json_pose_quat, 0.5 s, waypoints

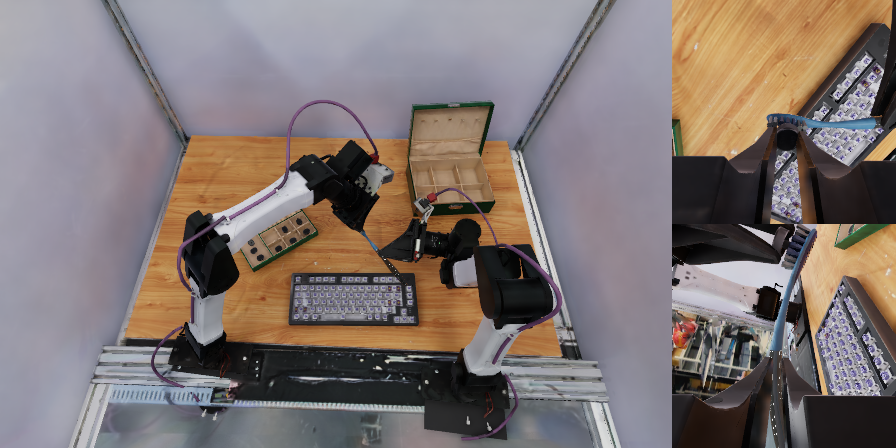R 264 -91 150, 5 100 2, 33 0 -94, 9. L 319 -24 174, 23 -45 -86, -69 -70 18, 15. Camera -146 -47 954, 50 9 -86, 13 -99 -3
{"right": {"position": [0.264, -0.091, 0.150], "rotation": [0.699, -0.695, -0.098, -0.138], "gripper": 0.009}, "left": {"position": [0.319, -0.024, 0.174], "rotation": [0.174, 0.900, -0.348, 0.196], "gripper": 0.015}}

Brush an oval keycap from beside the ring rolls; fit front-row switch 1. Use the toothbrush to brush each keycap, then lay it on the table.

{"right": {"position": [0.264, -0.089, 0.150], "rotation": [0.699, -0.695, -0.095, -0.137], "gripper": 0.000}, "left": {"position": [0.311, -0.030, 0.177], "rotation": [0.199, 0.919, -0.293, 0.174], "gripper": 0.000}}
